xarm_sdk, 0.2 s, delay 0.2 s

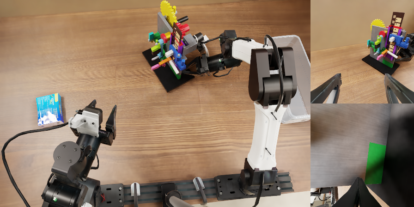R 413 -92 58, 1 94 -34, 28 -33 -90, 0. L 217 170 243, 93 -34 -14, -34 -94 0, 57. Camera -41 47 891, 37 -2 -93, -8 -100 -1
right.set_servo_cartesian([413.1, -91.6, 57.9, -110.9, -15.4, 5.4])
right.set_gripper_position(0)
left.set_servo_cartesian([216.6, 170.5, 243.1, 179.2, -82.2, -19.0])
left.set_gripper_position(509)

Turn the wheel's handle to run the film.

right.set_servo_cartesian([385.7, -57.8, 70.3, -105.4, -12.3, 7.5])
left.set_servo_cartesian([216.6, 170.5, 243.2, 179.3, -82.3, -19.1])
left.set_gripper_position(515)
